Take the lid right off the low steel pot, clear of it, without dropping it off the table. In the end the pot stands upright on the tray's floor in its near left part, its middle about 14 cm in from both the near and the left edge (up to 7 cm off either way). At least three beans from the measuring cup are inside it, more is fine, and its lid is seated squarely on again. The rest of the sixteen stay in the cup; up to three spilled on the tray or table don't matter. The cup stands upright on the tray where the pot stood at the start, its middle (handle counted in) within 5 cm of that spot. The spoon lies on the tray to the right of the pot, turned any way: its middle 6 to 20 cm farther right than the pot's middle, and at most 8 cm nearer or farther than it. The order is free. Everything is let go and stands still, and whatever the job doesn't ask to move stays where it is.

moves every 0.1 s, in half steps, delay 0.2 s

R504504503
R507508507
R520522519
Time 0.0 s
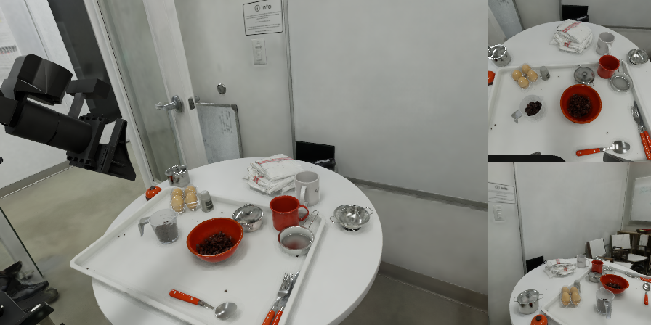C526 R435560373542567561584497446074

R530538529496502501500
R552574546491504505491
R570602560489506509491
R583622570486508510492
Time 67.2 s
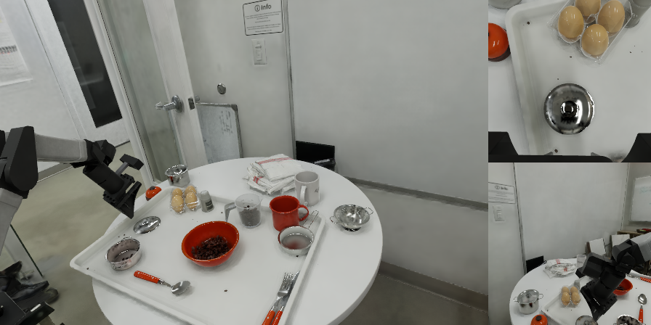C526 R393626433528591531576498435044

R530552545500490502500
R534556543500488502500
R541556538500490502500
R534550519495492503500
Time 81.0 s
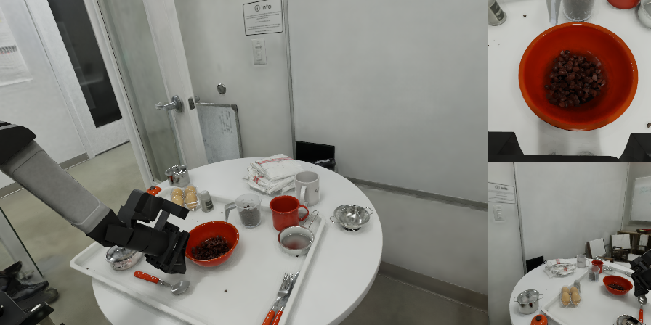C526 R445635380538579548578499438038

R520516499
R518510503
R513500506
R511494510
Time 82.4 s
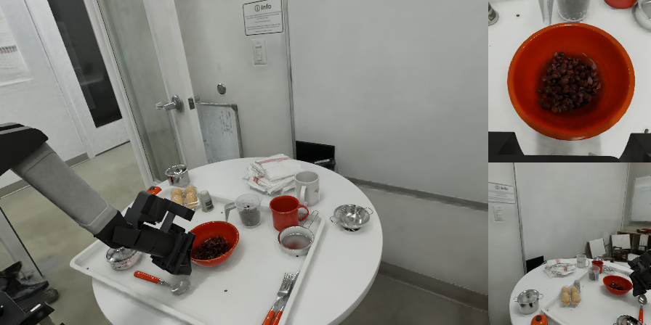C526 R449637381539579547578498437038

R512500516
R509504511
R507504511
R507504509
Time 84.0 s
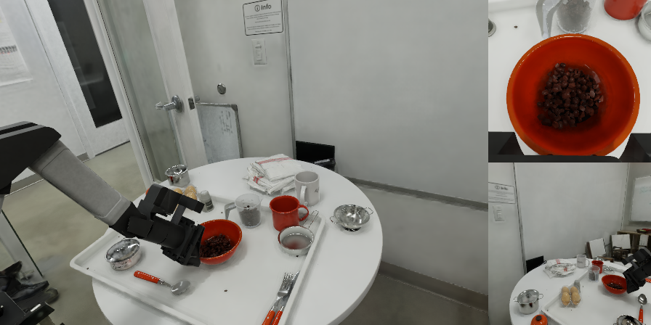C526 R453636387539579547578499437038

R503500505
hold
hold
hold
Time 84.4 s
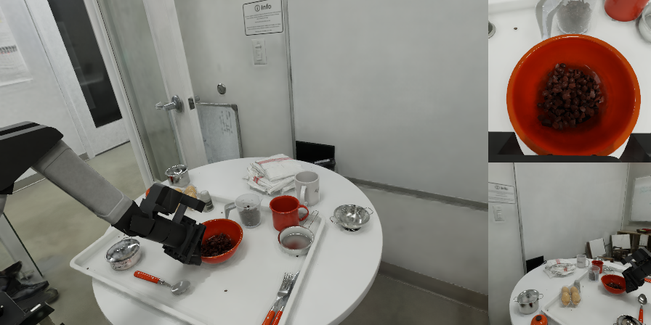C526 R454637387539579547578499437038

R502480502
R502464502502500498500
R500458500
R500450502505500497500
R493426491506500497500
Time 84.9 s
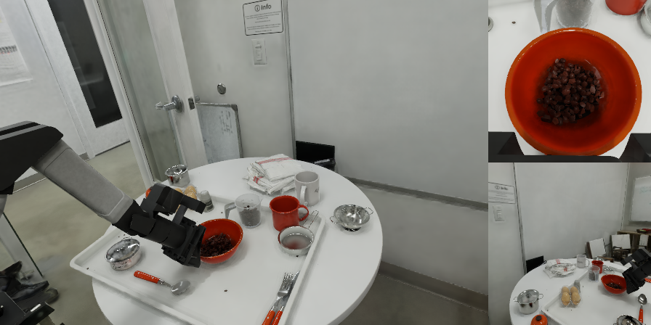C526 R453637386538581545578498437038

R486408482507500495500
R471388466509500493505
R454386443507500495505
R447404434505500497508
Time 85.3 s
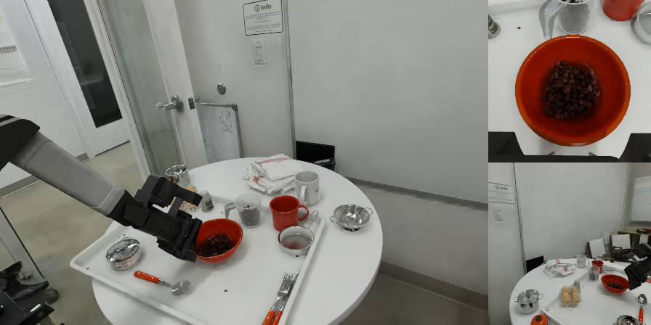C526 R452628384538581545578498437039

R450420438505500497505
R460448454504500499505
R467470463
R477488475
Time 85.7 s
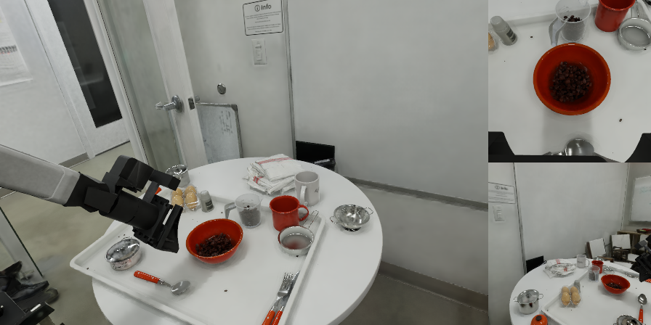C526 R445612376539579547578499437048

R479498479
R484500486
R484500486
R484500486
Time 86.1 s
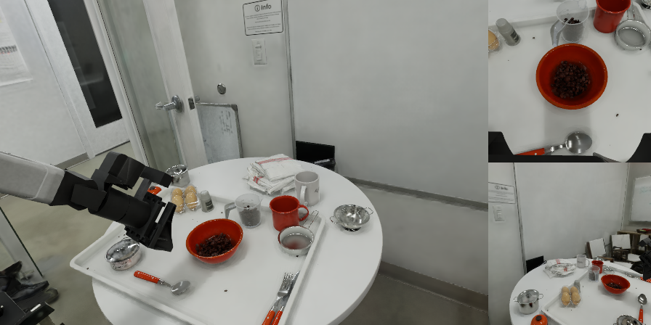C526 R444609374539579547578499437049

R484500486
R487498490
R492498497
R494500499
R496502499
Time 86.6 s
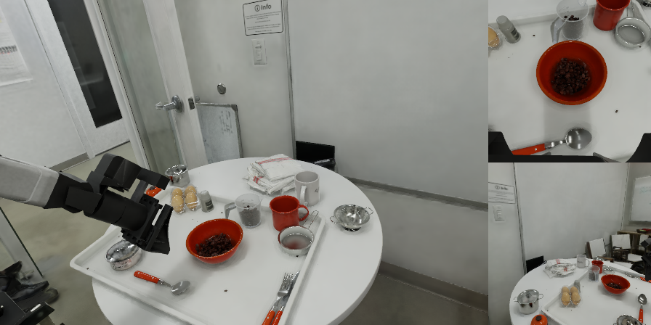C526 R443609372539579547578499437049

hold
hold
hold
hold
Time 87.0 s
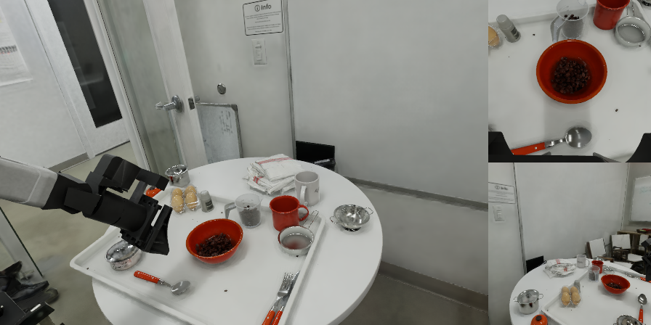C526 R442609372539579547578499437049

hold
hold
hold
hold
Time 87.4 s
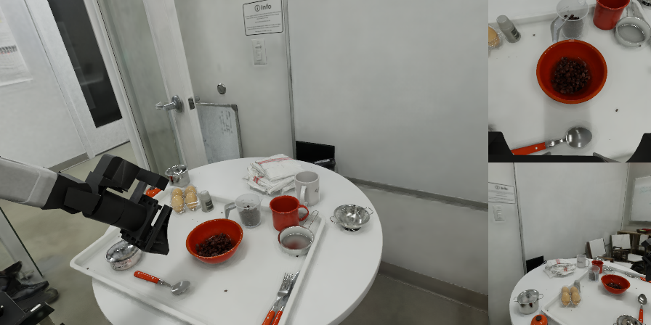C526 R442609372539579547578499437049

hold
hold
hold
hold
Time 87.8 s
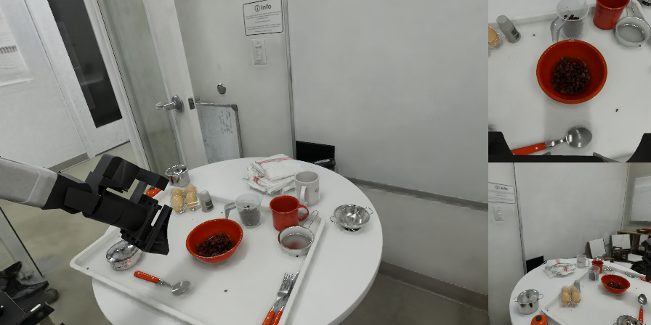C526 R442609372539579547578499437049

hold
hold
hold
hold
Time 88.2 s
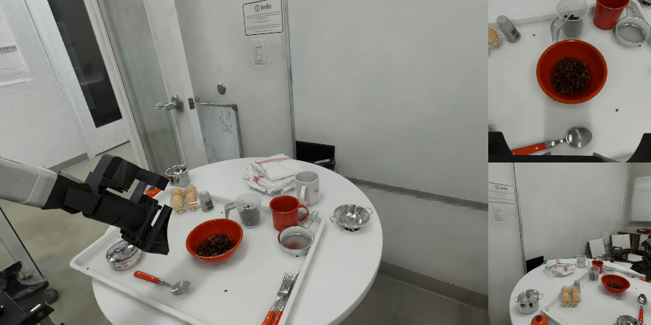C526 R442609372539579547578499437049

done
